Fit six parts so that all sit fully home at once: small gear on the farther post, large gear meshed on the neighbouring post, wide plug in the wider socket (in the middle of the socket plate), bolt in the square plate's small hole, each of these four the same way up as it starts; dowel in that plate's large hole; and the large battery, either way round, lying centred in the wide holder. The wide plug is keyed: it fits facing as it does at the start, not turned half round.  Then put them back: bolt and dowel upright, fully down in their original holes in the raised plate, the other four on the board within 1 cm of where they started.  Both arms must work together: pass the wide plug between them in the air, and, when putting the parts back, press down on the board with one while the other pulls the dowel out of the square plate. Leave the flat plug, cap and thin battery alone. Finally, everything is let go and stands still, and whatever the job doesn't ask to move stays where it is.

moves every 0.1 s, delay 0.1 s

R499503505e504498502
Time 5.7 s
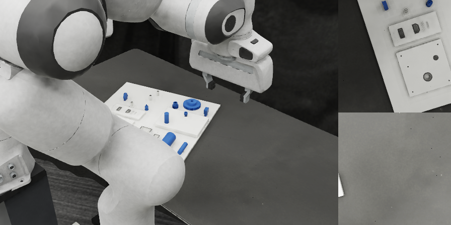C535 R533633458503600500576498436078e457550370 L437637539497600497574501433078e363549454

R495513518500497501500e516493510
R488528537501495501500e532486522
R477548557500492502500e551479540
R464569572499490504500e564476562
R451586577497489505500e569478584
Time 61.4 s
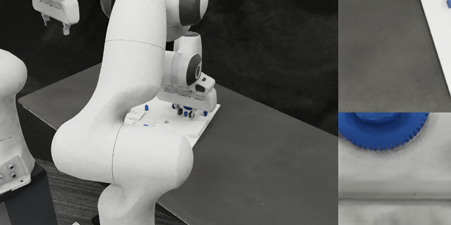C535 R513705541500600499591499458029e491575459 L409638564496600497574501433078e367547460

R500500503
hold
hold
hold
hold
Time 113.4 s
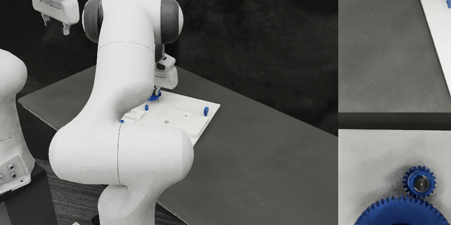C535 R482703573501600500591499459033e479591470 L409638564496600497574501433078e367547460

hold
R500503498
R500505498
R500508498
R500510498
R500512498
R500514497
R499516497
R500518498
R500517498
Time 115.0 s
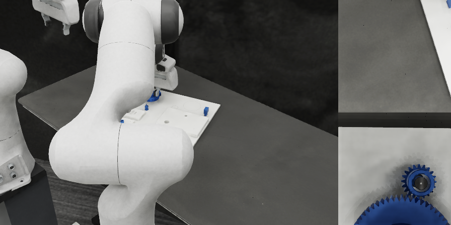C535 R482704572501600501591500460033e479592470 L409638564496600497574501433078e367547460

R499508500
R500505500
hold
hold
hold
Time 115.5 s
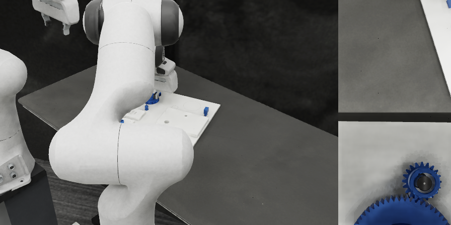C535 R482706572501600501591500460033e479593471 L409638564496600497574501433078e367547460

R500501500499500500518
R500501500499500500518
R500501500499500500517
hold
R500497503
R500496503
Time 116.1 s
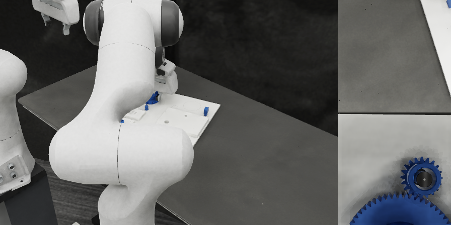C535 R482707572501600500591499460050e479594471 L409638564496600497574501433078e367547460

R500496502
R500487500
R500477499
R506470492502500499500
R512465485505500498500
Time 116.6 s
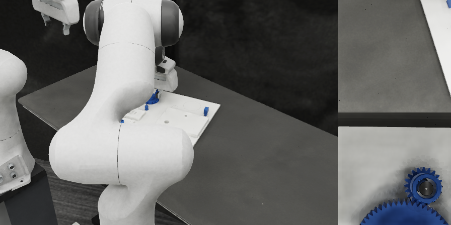C535 R482704573501600501591500460050e479592470 L409638564496600497574501433078e367547460

R523470472509499496500
R531477461512499494500
R533485454513499493500
R534488449513499493500
R533487447513499493500
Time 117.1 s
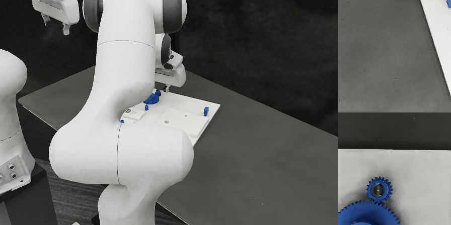C535 R492697568506599515592501460050e481582465 L409638564496600497574501433078e367547460

R531486450513499493500
R532485450513499493500
R532484450514499493500
R530484452513499493500
R530484451514499493500
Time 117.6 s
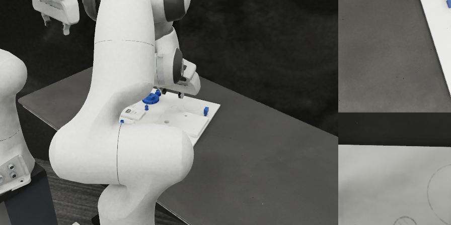C535 R505695555514593533592500461050e483574459 L409638564496600497574501433078e367547460

R529484452514498493500
R526484454514498494500
R524485455513499494500
R521485459511499495500
R518486463510499496500
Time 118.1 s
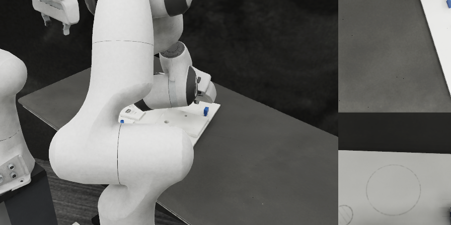C535 R517693544520585549592500462050e484571457 L409638564496600497574501433078e367547460

R514486468508499496500
R511487472507499497500
R507488478505499498500
R505489480504500499482
R505490481504500499482
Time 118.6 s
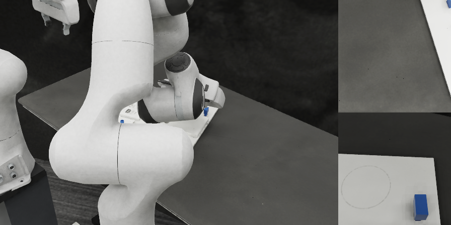C535 R521691538523580555593499463036e485570456 L409638564496600497574501433078e367547460

R506490481504500499500
R507490480504499498506
R507491480504499498500
R507491480504499499500
R505492483503500499500
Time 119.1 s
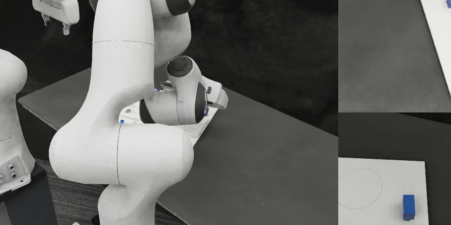C535 R524690536524578558593499463031e486570456 L409638564496600497574501433078e367547460

R503493485
R501493487
R499494488
R499494488
R499494489
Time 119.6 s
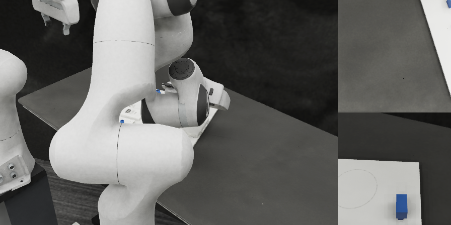C535 R525690534525576560593499463031e486570456 L409638564496600497574501433078e367547460

R499494492
R498494495
R498496499
R498498500
hold
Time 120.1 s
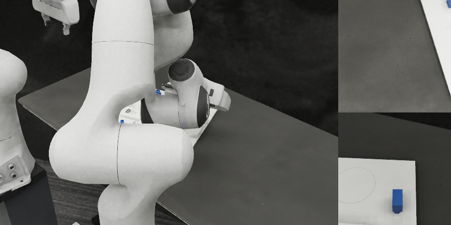C535 R525688531525576560593499463031e486569454 L409638564496600497574501433078e367547460

R501502501
R501503501
R501502501
R501503501
R501503501
R501502501
R501502502
R501502502
R501501502
R501501502
R501501502
R501501502
R501501502
R501501502
R502505506 L510503499497496500460
R504509510 L520507498495493501460
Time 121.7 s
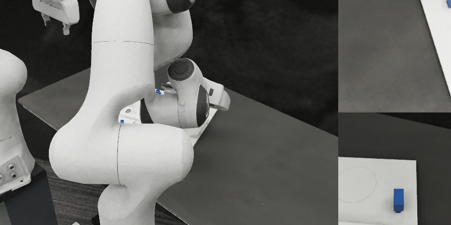C535 R524688531525576560593499463031e486569455 L409638564496600497574501433063e368546461

R505513514 L534512497491489502464
R506515516 L546516497489486502485
R506514515 L545515500489487502506
R505515516 L547516502488486502500
R505515517 L547517502487485502500
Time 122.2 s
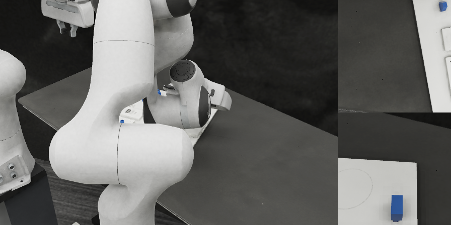C535 R526692535526576559593497463031e486572458 L420641561495599489582498443025e372545467

R503513515 L542515502488486502500
R503513516 L545515502488486502500
R503514517501501503500 L547515501487485502500
R503513515501501503500 L544513501488486501500
R503512514501501503500 L546514501488486502500
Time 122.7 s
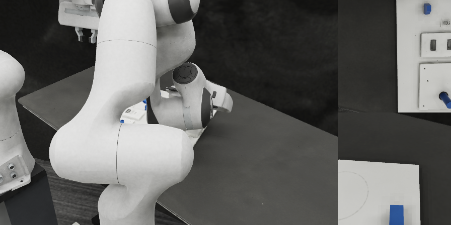C535 R528697541526577559593497464031e488578462 L436647560495597474592494460025e383543481

R502511512 L548516501488485502500
R501509510 L544514501489486502500
R500508508 L546515500488486502500
R499508507 L548516500488485501500
R499507506 L544514500489486501500
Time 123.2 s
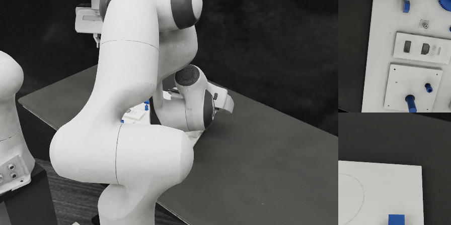C535 R530700543526577559593497464031e489581464 L449652559497593464597494475025e392544491

R499507506 L546515501488485501500
R500508506 L549515500487484501500
R500507506 L545514501488486501500
R500508506 L547515501488486501500
R499508506 L549516501488485501500
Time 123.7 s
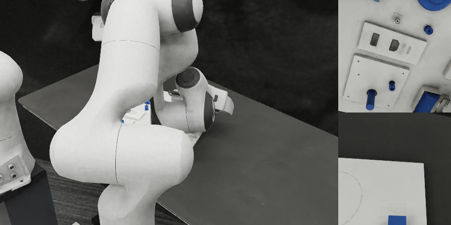C535 R530703544525577559593497464031e490584465 L463657558502588453600494494025e401548500

R499507505 L545514501489486501500
R499507505 L543513501489487501500
R499506505502501502500 L539512501490488501500
R499505504502501502500 L536510501491489500500
R499504504502501502500e511504500 L531508502492490500500
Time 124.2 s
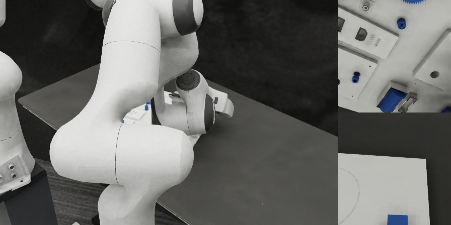C535 R530705545525577559593497464031e490586466 L478663556508582443599498511025e410553508

R499503504502501502500e511503500 L527506502493492499500
R499502503502501502500 L520503502495494499500
R502501503 L518502502495495499500
R501501503 L517502501495495499500
R501502503 L517502501495494499500
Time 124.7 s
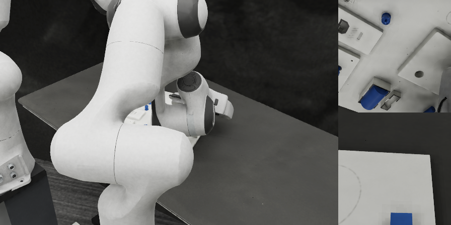C535 R530707546524577559593499464031e492587467 L483665556510580441599500516025e414556511

R500502504 L518503501495494498500
R500503503 L518503501495494498500
R501502503 L517503501495495498500
R501501503 L514502501496496499500
R501500503 L512501502497497499500
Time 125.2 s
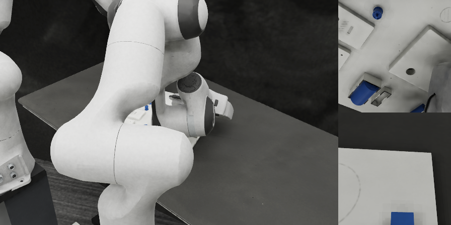C535 R530708546524577559593499464031e492588467 L486666556512578439598501521025e415557512

R501500503 L510500502497497498500
R501499502 L509499501498498498500
L508499501497498498500
L508499501498498498500
L507500502498498498500
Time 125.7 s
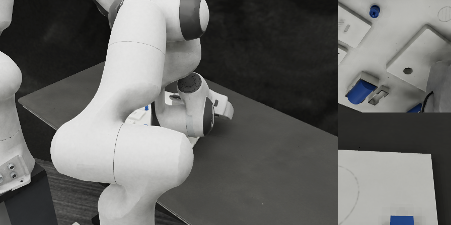C535 R530708547524577559593499463031e493588467 L488666556513577438598501522025e416558513

L505501502
L502501501
hold
hold
hold
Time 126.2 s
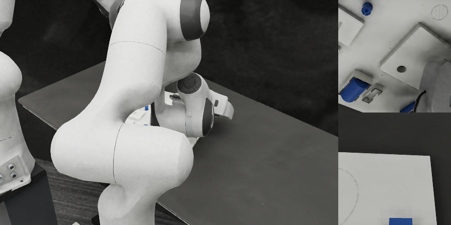C535 R530708547524576560593499463031e493588467 L489666556515576437597500523025e416559514

hold
hold
hold
R499500500500500500469
R499500500500500500469
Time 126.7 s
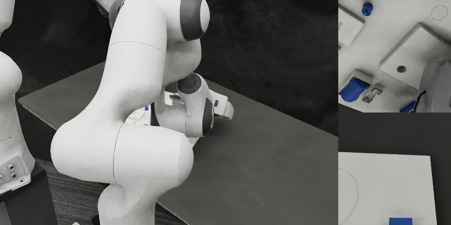C535 R530708547524576560593499463016e493588467 L489666557515576437597500523025e416559514

R499500500500500500483
R499500500500500500489
R499500500500500500489
R499500500500500500489
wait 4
R500489500
R500479500
R500465499
R500452498
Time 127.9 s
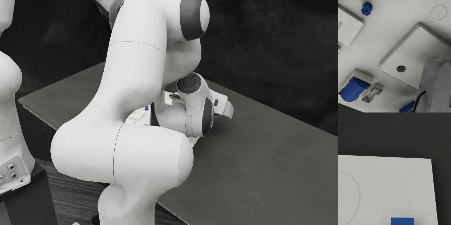C535 R530706548524576561593500463011e493587466 L489666557515576437597500523025e416559514

R489454497498496500490
R478460495497492500490
R463471496496486501490
R453481497496481501490
R463488495496484501490
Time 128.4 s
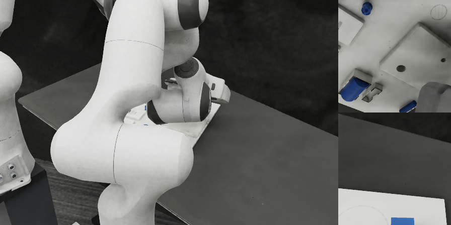C535 R525694551520574564595499470011e492579462 L489666557515576437597500523025e416559514

R465490496496483500490
R465489497497482500490
R472490496497485500490
R468488497497483500490
R467487498497482499490
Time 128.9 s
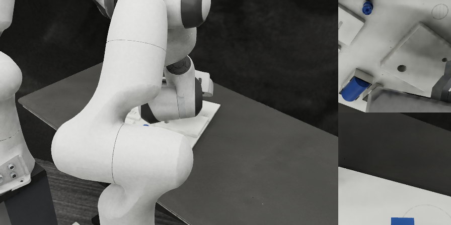C535 R510692554507574566599500490011e493577460 L489666556515576437597500523025e416559514

R471487498497484499490
R475487498497486499490
R479489499497487499490
R481490499497488498490
R485491499498489498490
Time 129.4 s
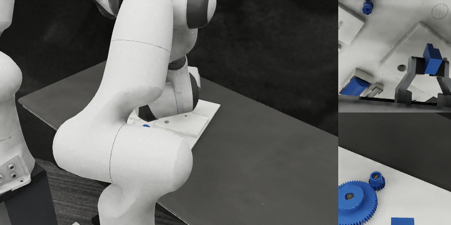C535 R498689555495575566600501507011e495575458 L489666556515576437597500523025e416559514

R489492499498491498490e513493490
R494493498498493498490e513494491
R496493498498494498490
R498494498498495498490
R496494498498495498490
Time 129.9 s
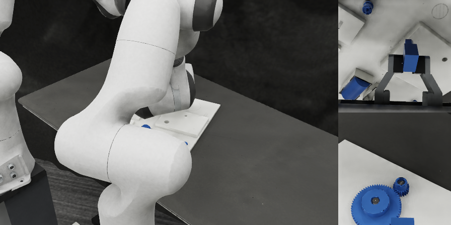C535 R492688556489575565599500516011e498575457 L489666556515576437597500523025e416559514

R494494498498494498490
R494494498498494498490
R497495498498495498490
R501496497498496498490
R504496497498497498490
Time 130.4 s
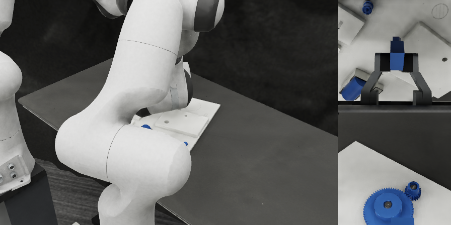C535 R489687556487575565598500519011e499575457 L489666556515576437597500523025e416559514

R504496496498497498490
R504497497498497498490
R504497497498497498490
R503496497498498498490
R502496497
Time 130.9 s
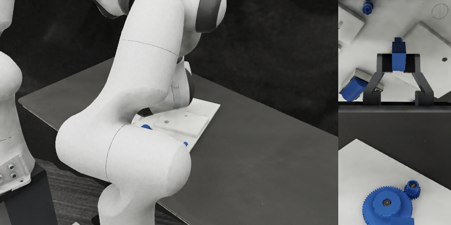C535 R490687556487576564598499521011e500575456 L489666556515576437597500523025e416559514

R499496498
R497498498
R497499498
R498501498
R498501497
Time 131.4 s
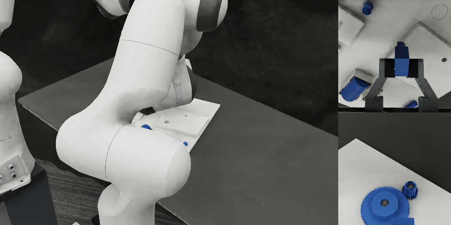C535 R491686556487576563598499522011e501574455 L489666556515576437597500523025e416559514

R499501498
R499501498
hold
hold
hold
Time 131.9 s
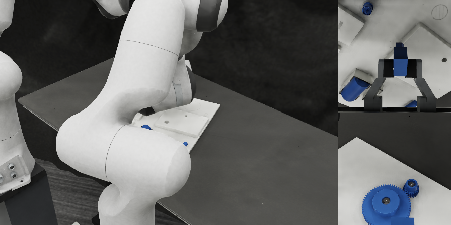C535 R490687556487576563598499522011e501574455 L489666556515576437597500523025e416559514

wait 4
L500508501
L500517501
L501525502
L501531502
L503532503
L504530503
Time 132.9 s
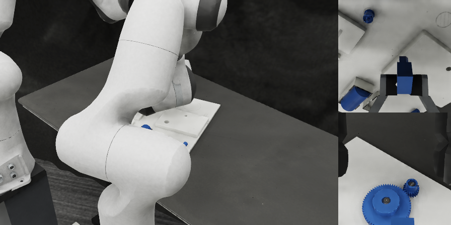C535 R490686555487577563598499522011e500574455 L488671557515577438597500523025e417560515

L505521502
L506516502
L507513502
L508509502
L508510502
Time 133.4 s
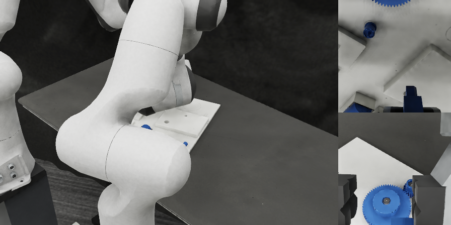C535 R490686555487576563598499522011e500574455 L487678557514577438597501523025e420563518

L508511501
L508512501
L509513501
L509513501
L509512501
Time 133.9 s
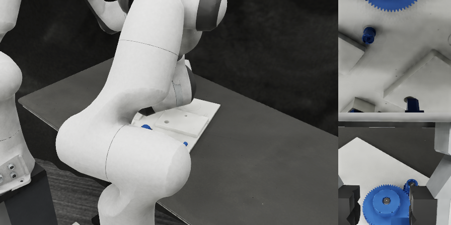C535 R490687555487576563598499522011e500574455 L487681557514577438597501523025e420563518

L509511501
R500499502 L509509501
R500498502 L509508501
R500498502 L509508501
R500498502 L509508501
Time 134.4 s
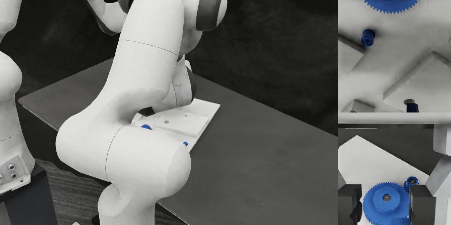C535 R490687555487577563598499522011e500574455 L487681557514577438597500523025e421564519

R499498502 L508508501
R498498502 L507507501
R497498503 L505506500
R496497503 L504505500
R496497503 L504505500500501500475
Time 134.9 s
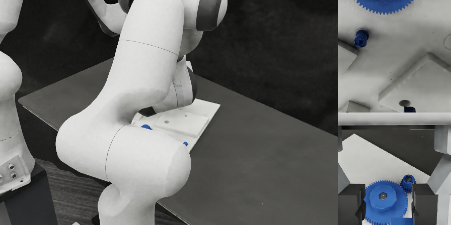C535 R491687555487577563598499521011e500574455 L488682557515577438597500523025e421565519

R496497503 L504505500500501500475
R499498503 L501505498499501501488
R500497503 L501505497
R501497503 L501505497
R501497503 L501505497
R501498503 L501505497
R500498503 L501505497
R500498502 L501505497
R500498502 L500505496
R500498502 L500506496
R500499502 L500506496
R499499501 L500506496
